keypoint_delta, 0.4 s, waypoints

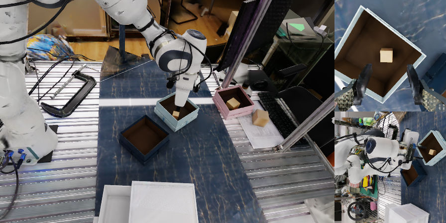R 156 654 631, 3 100 -1, -20 -1 -98, 53. Camera 773, 12 74 66, 99 -15 0

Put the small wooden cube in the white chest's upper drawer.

R500514508492499499496501508
